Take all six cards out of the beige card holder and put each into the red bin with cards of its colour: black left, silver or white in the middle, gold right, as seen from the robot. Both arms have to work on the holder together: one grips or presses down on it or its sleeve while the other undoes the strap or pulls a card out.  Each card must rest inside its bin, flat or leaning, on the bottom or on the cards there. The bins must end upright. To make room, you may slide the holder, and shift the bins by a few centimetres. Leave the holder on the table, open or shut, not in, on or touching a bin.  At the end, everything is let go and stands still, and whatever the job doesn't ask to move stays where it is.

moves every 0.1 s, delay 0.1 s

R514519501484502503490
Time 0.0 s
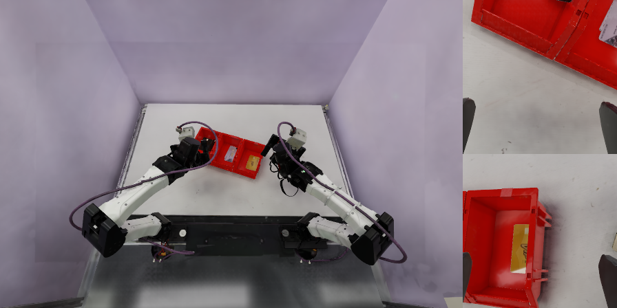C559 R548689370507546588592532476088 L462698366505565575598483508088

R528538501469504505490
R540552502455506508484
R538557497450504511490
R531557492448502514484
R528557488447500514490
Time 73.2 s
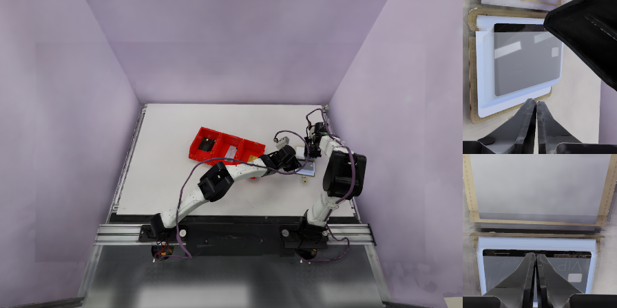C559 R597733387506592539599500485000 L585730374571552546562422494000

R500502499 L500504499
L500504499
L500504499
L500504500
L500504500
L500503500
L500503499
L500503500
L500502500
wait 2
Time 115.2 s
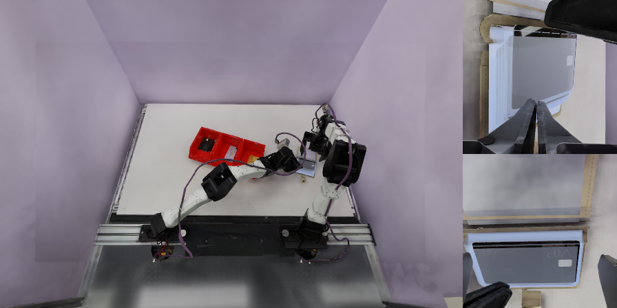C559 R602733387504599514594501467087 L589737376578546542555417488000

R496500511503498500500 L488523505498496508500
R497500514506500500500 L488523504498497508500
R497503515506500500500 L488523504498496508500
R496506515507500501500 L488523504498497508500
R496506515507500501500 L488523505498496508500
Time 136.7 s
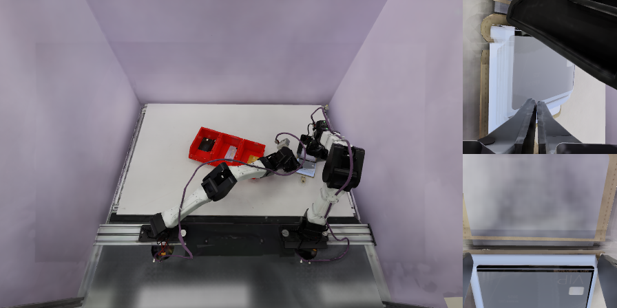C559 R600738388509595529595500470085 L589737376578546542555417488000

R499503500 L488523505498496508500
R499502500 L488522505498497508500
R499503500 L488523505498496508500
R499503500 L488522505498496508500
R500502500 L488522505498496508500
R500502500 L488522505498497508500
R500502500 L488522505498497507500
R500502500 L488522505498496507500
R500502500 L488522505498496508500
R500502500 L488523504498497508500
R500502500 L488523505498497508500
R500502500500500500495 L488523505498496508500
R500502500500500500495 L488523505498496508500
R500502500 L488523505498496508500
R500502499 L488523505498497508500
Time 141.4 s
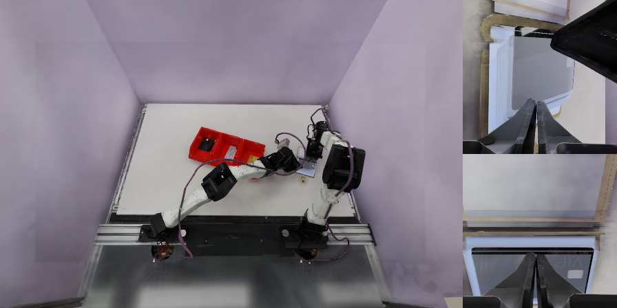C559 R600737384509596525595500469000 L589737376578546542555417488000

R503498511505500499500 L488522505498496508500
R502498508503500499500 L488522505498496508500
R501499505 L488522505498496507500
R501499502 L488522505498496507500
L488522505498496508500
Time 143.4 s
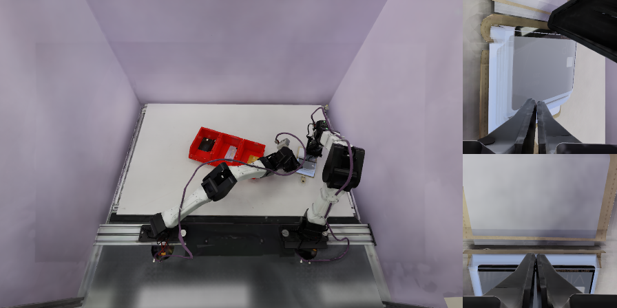C559 R600738388509595529595500469000 L589737376578546542555417488000

R500504497 L488523505498496508500
R500501496 L488523505498496508500
R500500496 L488523505498496508500
R500500496 L488523505498496508500
R499500496 L488523505498496508500
R499500496 L488523505498496508500
R499500496 L488523505498496508500
R500500496 L488523505498496508500
R499500496 L488523505498496508500
R499501496 L488523505498496508500
R499501496 L488523505498496508500
R499501497 L488523505498496508500
R499501497 L488523505498496508500
R499500498 L488523505498496508500
L488523505498496508500
L488523505498496508500
L488523505498496508500
L488523505498496508500
L488523505498496508500
R500500500500499500520 L488523505498496508500
R500499501500498500520 L488523505498496508500
R500498503500498500538 L488522505498496508500
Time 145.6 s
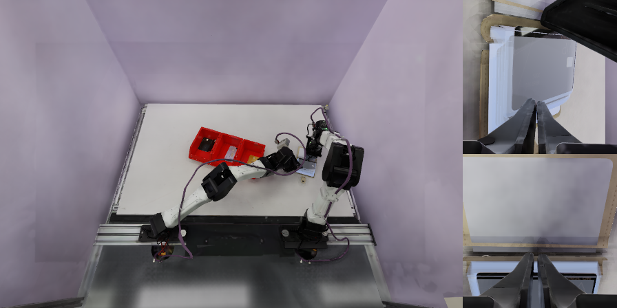C559 R600739389508595529595501470010 L589737376578546542555417488000

R501498504501497499522 L488523505498496508500
R501498503501497499531 L488522505498496508500
R501499503501497499517 L488522505498496508500
R501499503501496499528 L488522505498496508500
R500499503501496499517 L488522505498496507500
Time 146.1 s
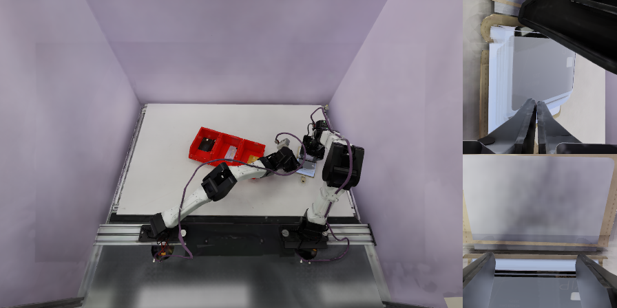C559 R600739388508596528595501470058 L589737376578546542555417488000

R500499503501496499528 L488522505498496508500
R499499503501496499517 L488522505498496508500
R499500502501497500512 L488523505498496508500
R499500503 L488522505498496508500
R499499503 L488522505498496508500
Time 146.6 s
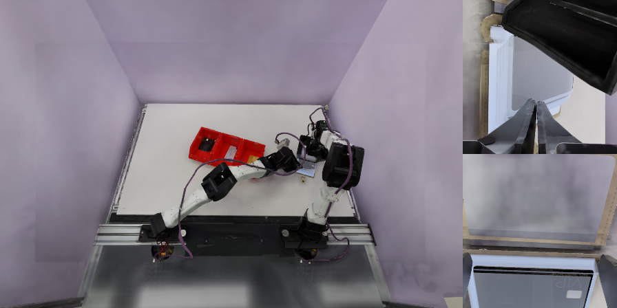C559 R600739388507596527597500474088 L589737376578546542555417488000

R499499502 L488523505498496508500
L488522505498496508500
R499499500 L488522505498496508500
R499500500 L488522505498496508500
R498499499501501500500 L488522505498496508500
R498499499 L488522505498496507500
R498499499 L488522505498496508500
R498499499 L488522505498496508500
R498499499 L488523505498496508500
R498499499 L488522505498496508500
R498499499 L488522505498496508500
R499499499 L488522505498496508500
R499499499 L488522505498496508500
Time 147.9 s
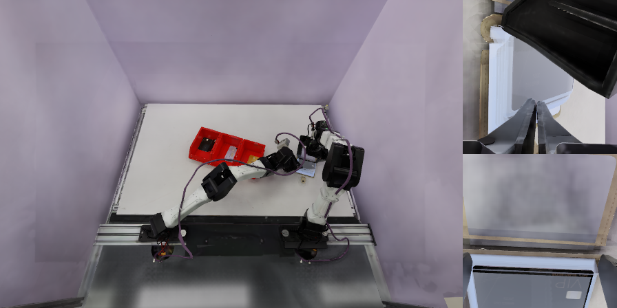C559 R600739388507596528597500475088 L589737376578546542555417488000

R499499499 L488522505498496508500
R499499499 L488522505498496508500
R499499499 L488522505498496508500
L488522505498496507500
L488522505498496508500
L488522505498496508500
L488523504498496508500
L488522505498496508500
L488522505498496508500
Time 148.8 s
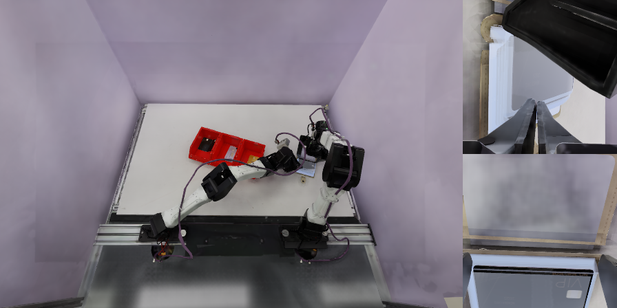C559 R600738388508596529597500474088 L589737376578546542555417488000

L488523505498496508500
L488522505498496508500
L488522505498496508500
L488522505498496508500
L488522505498496508500
L488522505498496507500
R499499500 L488522505498496508500
L488522505498496508500
R499498500501499500500 L488523505498496508500
R499498500501500500500 L488522505498496508500
R500498500501501500500 L488522505498496508500
R500499499500502500500 L488522505498496508500
R500501498500503500500 L488522505498496508500
R500501498500503500500 L488522505498496508500
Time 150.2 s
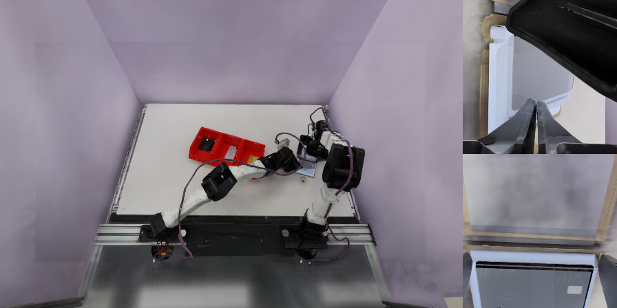C559 R600737388508595529596500473088 L589737376578546542555417488000

R500501498500503500500 L488522505498496508500
R501502499 L488522505498496508500
R503503501 L488522505498496508500
R505502503 L488522505498496508500
R505502503 L488522505498496508500
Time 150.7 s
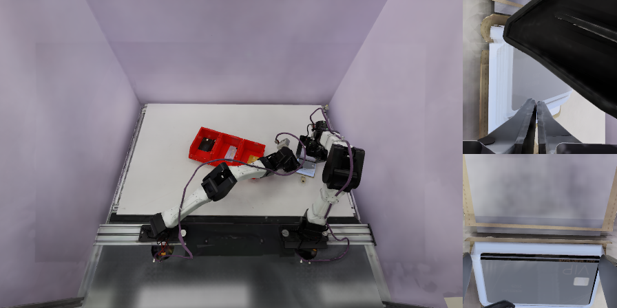C559 R599737386507596528596501471088 L589737376578546542555417488000

R504502503 L488522505498496508500
R504502503 L488522505498496508500
R503502503 L488522505498496508500
R503499503500501498500 L488522505498496508500
R502497502499501497500 L488522505498496507500
R502495502499502496500 L488522505498496508500
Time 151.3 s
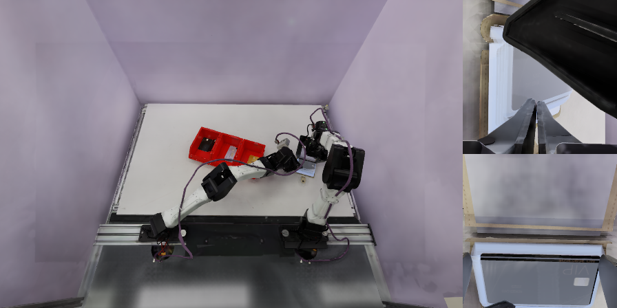C559 R599737386507596528596501471088 L589737376578546542555417488000

R502493502498502495500 L488522505498496508500
R502493502498501494500 L488523504498496508500
R502493503498500494500 L488523505498496508500
R503494504498500493500 L488522505498496508500
R503494505498499493500 L488523505498496508500
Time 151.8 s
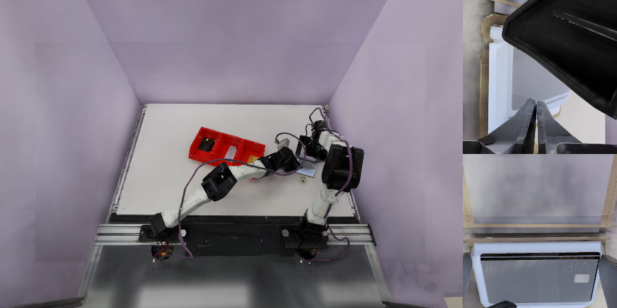C559 R599737386511596527595498469088 L589737376578546542555417488000

R503495505498499494500 L488523505498496508500
R503495505498499495500 L488522505498496508500
R503496505499500496500 L488522505498496508500
R504496506499500497500 L488522505498496508500
R503496506 L488522505498496508500
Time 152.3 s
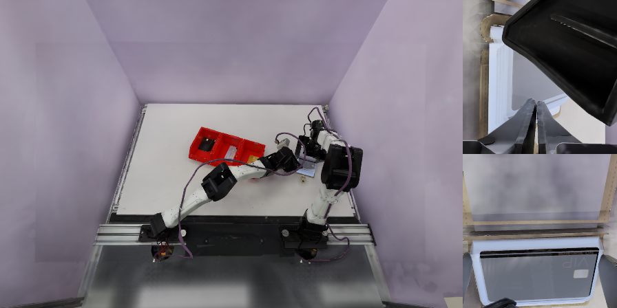C559 R599737386514596525595494469088 L589737376578546542555417488000

R503497506 L488522505498496508500
R501498504 L488522505498496508500
L488522505498496508500
L488522505498496508500
L488522505498496508500
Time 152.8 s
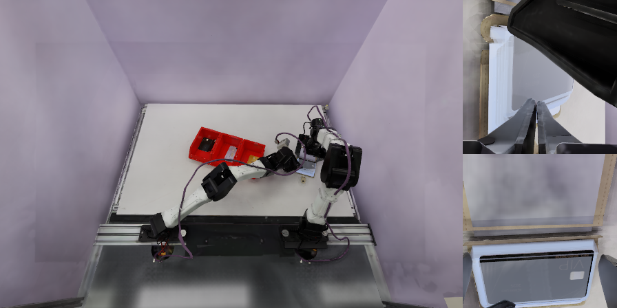C559 R599736387516596525595492469088 L589737376578546542555417488000

L488522505498496508500
R500502501 L488522505498496508500
R501503501 L488522505498496508500
R501505501499500501500 L488522505498496508500
R501506501 L488522505498496508500
R501506501 L488522505498496508500
R501507500499500501500 L488522505498496508500
R501507500 L488522505498496508500
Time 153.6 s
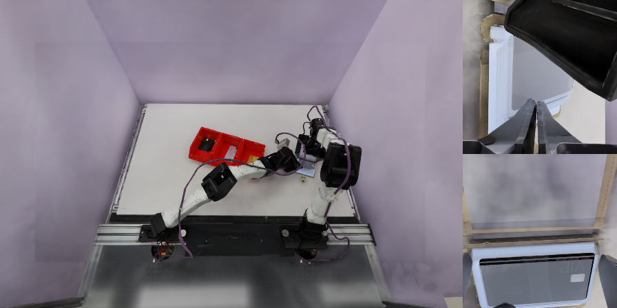C559 R599736387516596524595491469088 L589737376578546542555417488000

R501507500 L488522505498496508500
R500507499 L488522505498496508500
R500507499 L488522505498496508500
R500507499 L488522505498496508500
R500507499 L488522505498496508500
R500506499 L488522505498496507500
R500506499 L488522505498496508500
R501506499 L488522505498496508500
R502506499 L488523504498496508500
R503506499 L488522505498496508500
R503505499 L488522505498497508500
R504505499 L488523505498496508500
R504505499 L488522505498496508500
R503505499 L488522505498496507500
R503505499 L488522505498496508500
R503505498 L488522505498496508500
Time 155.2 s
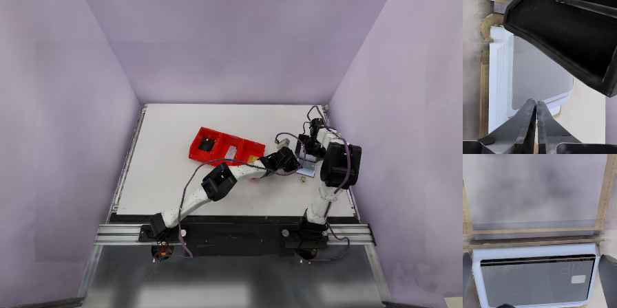C559 R599737387516596523595492469088 L589737376578546542555417488000

R503505498 L488523504498497508500
R503505498 L488522505498496508500
R503505498 L488522505498496508500
R503505498 L488522505498496508500
R503505498 L488522505498497508500
R504505498 L488522505498497507500
R505505498 L488522505498497507500
R506505497 L488522505498496508500
R507505497 L488523504498496508500
R508505497 L488523504498496508500
R509504496 L488523504498497508500
R509504496 L488523504498497508500
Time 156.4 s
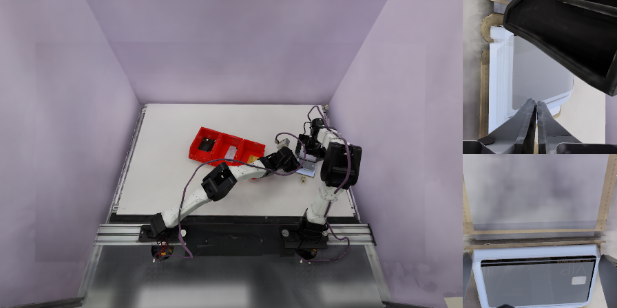C559 R599737388514596524595493469088 L589737376578546542555417488000

R509504496 L488523504498496508500
R507504495 L488523504498496508500
R506503494 L488523504498496508500
R504500495 L488523504498496508500
R503499495 L488523504498497508500
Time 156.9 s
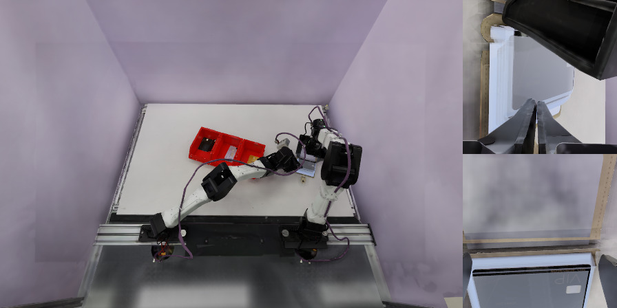C559 R601738388515596524595493469088 L589737376578546542555417488000

R503498495 L488523504498496508500
R502498495 L488523504498496508500
R502498495 L488524504498496508500
R502498495 L488523504498496508500
R501498495 L488523504498497508500
R501498495 L488524504498496508500
R501498495 L488524504498496508500
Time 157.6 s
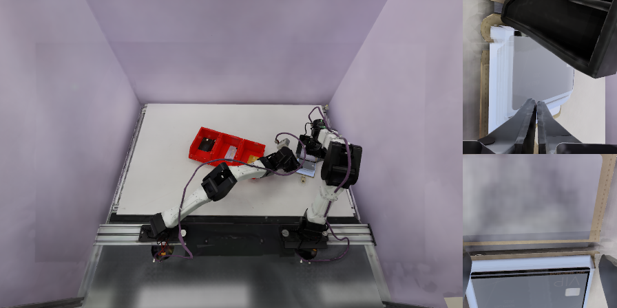C559 R601739388515596524595493469089 L589737376578546542555417488000

R501498495 L488523504498497508500
R501498496 L488523504498496508500
R501498497 L488523504498496508500
R501498497 L488523504498497508500
R501498497 L488523504498497508500
R501498498 L488524504498496508500
R501499498 L487524505498496508500
R500499498 L487524504498496508500
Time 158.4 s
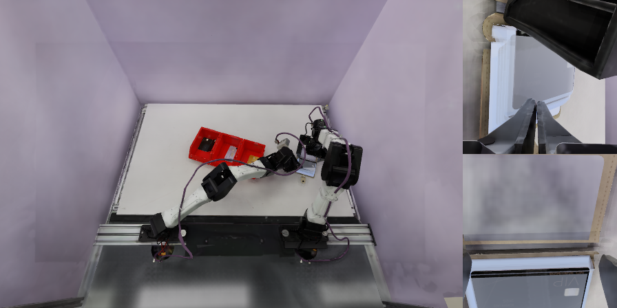C559 R602738388515596525595493470089 L589737376578546542555417488000

R500499498 L488524504498496508500
R500499498 L488524504498496508500
R499499498 L487522504498496508500
R498499498 L488521504498496508500
R497499498 L487520505498496508500
R496499498 L487518504498496508500
R495499498 L488517504498496508500
R495500497 L488516505498496508500
R495500497 L488516505498496508500
R494501496 L488514505498496508500
R494501495 L488514505498496508500
R493501495 L488515505498496508500
R494502495 L488514505498496508500
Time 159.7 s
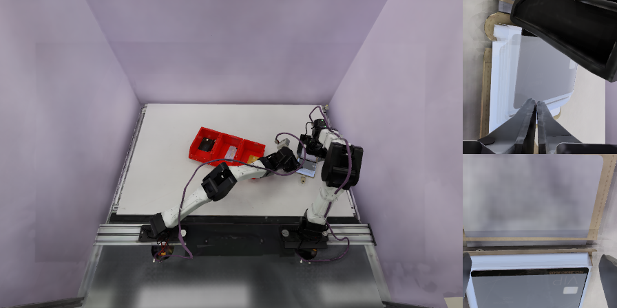C559 R602737388516595525595492469089 L589737376578546542555417488000

R493504495 L488515505498496508500
R494505495 L488515505498496508500
R494505495 L488514505498496508500
R495505495 L488514505498496508500
R495505495 L488514505498496508500
R495505495 L488514505498496508500
R495505495 L488514505498496508500
R496504495 L488514505498496508500
R497503495499501502500 L488514505498496508500
R498502495501502503500 L488514505498496508500
R498502495501503504500 L488515505498496508500
R497502495501504505500 L488514505498496508500
